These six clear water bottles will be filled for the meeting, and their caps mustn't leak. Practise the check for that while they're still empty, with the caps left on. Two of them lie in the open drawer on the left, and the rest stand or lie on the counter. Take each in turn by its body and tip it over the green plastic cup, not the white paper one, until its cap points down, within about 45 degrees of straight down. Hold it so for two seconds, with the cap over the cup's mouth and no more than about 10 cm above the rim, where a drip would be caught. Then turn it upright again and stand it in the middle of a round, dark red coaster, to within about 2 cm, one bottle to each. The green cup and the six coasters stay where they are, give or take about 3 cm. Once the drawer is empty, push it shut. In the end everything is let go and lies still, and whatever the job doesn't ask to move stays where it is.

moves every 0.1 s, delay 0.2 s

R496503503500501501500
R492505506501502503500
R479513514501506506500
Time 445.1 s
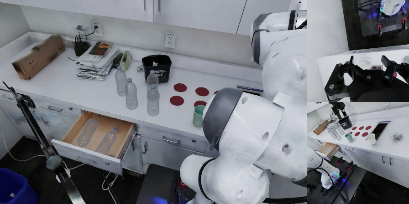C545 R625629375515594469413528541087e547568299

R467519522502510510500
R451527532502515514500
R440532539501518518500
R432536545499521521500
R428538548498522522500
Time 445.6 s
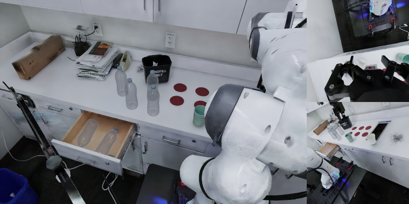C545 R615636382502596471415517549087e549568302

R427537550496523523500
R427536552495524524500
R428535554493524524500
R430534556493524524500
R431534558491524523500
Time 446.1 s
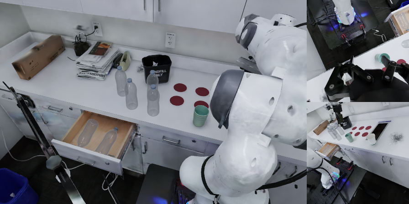C545 R586651400466590474429494571087e554568314

R431533560490524522500
R431533561489523522500
R431532562488522521500
R430532563487521521500
R430532564486520521500
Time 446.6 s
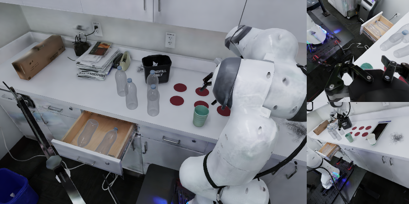C545 R558665420434572480456485589087e560571332

R432532563486520520500
R435531562485519519500
R445526554487517516500
R454521548488514514500
R467513538491511510500
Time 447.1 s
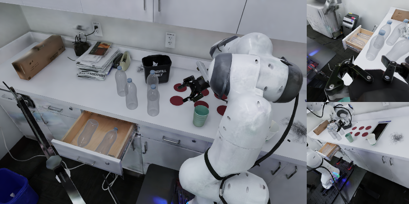C545 R531678440413549489483491598087e563579350

R477507531493509508500
R488501522496506504500
R495497515497505502500
R499495511498504501500
R499495510498503501500
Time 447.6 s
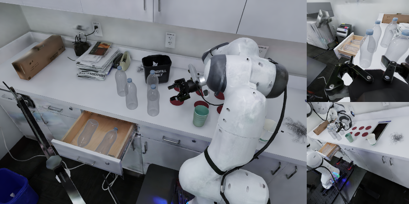C545 R520685450408538494493499600087e564585360

R499495509499503501500
R499496508
R499497506
R499499504
R500500502
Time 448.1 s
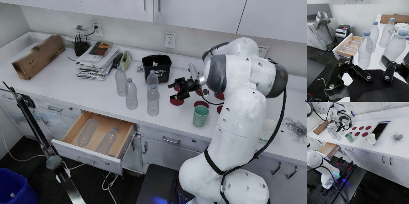C545 R519684452407537496495499600087e564586361

hold
hold
hold
hold
hold
hold
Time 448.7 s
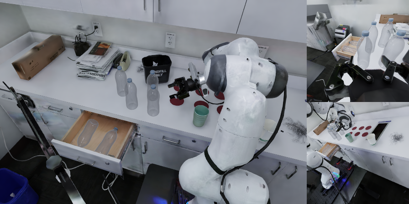C545 R519684453407537497497500600087e564586361

hold
R496502500
R493505500
R482512500500498500500
R473519500
R459525499500497500500
R450529497
R449527496
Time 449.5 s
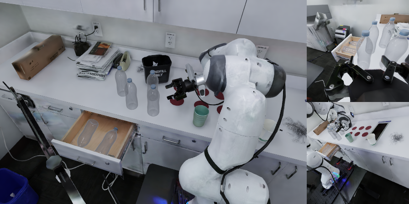C545 R514686453407536496496501600087e563587363

R453523494
R468517494
R480511494
R492507494503500500500
R499504495503500500500
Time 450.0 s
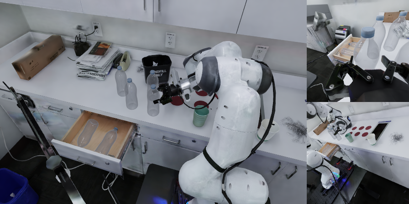C545 R496694453407536493494503600087e559590367

R501504494503500500500
R501504494503499500500
R501504493503499499500
R501504493
R500503494502500499460
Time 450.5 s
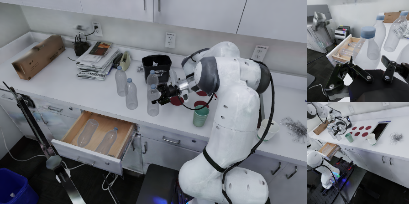C545 R495695453407535494494502600087e558591368

R499502495501500499460
R499500496501500499460
R500499498501500499460
R500493498501500499460
R500487498501500499460
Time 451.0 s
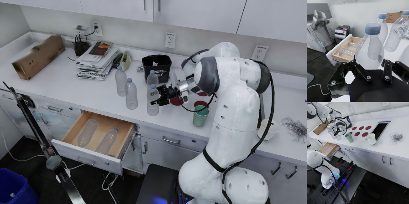C545 R495696452407535494494500600070e558591368

R506473497503499500460
R511460496505498501490
R523455493518494502490
R533454490529489504490
R543460486539486505490
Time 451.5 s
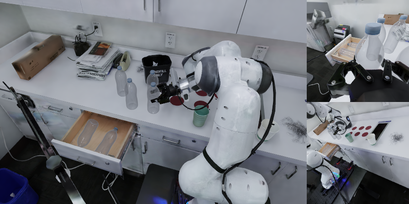C545 R496691453407535495493495600070e559589366

R548466483544485506490
R551473482547485506490
R550476482549485506490
R549478482549485505490
R547478483550486504490
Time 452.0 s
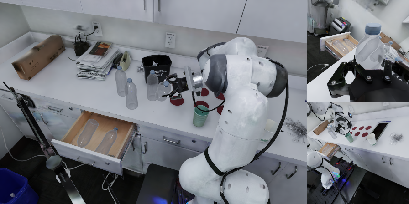C545 R512679452405531501483445581070e563584359

R546478483550487504490
R545479483550488504490
R545480483551489503490
R544481483551490503490
R542482483551491503490
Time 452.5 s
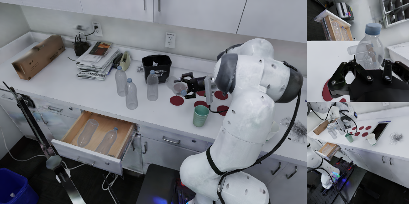C545 R530673450403523507479406527070e569583355

R540482483551492504490
R536484483551494506490
R534487485551496509490
R530490487550499512490
R527492489549502514490
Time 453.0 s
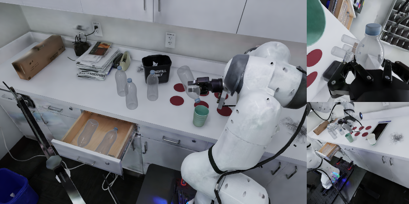C545 R545668446402514513482410461070e576583352

R522493492542503514490
R517493493535504513490
R512493495526503510490
R508492496519502508490
R504491498512500505490
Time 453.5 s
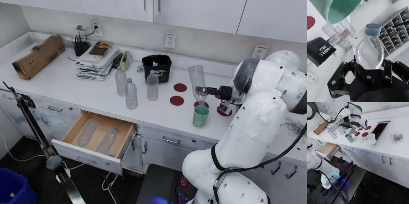C545 R555667442402493519488442419070e584588354

R502490498507499504490
R501490499504498503490
R501490499503498502490
R501491498502498502490
R502491498502498502490
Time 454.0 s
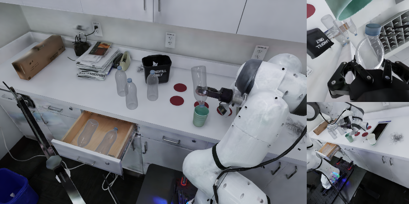C545 R556667442403487521488452413070e586590355

R502492499501498502490
R502495500
R502498500
hold
hold
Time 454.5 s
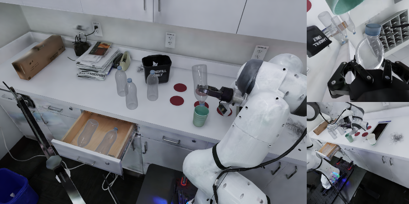C545 R556665441403485520490453412070e587590354

R500502499
R500502499
R500502499
hold
hold
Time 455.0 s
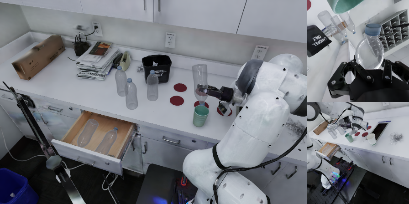C545 R556665441403484519490453412070e587590355

hold
hold
hold
hold
hold
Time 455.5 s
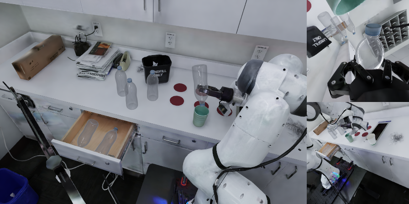C545 R556665441403485519491453412070e587591355

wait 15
R500500503497500499490
R500501507494500499490
R500502517485500498490
R500504526478500496490
R499507539468501496490
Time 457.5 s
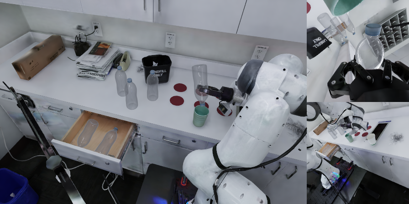C545 R556665441403485519491449414070e587591355

R497508549460502496490
R495509557453505498490
R494511561450507499490
R493513562448509502490
R493515562447511505490
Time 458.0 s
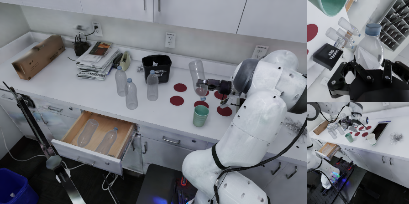C545 R556666454403498522490416446070e584591357

R493517562446513508490
R493519561447514509490
R492521560447516511490
R491521560448517511490
R490522558448518512490
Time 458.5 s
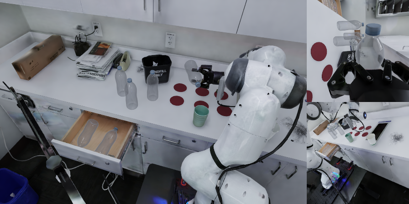C545 R552669474406510531494401513070e580593362

R490522557449519513490
R490522556449520513490
R490523555450521514490
R491525553451522514490
R491526551451523515490
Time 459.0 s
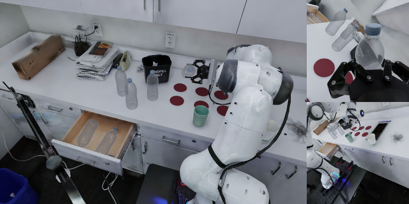C545 R548675492411520541517431570070e576597369

R493527546454523514490
R494528542458522512490
R496533535468517509490
R497538529477513505490
R500540521486508502490
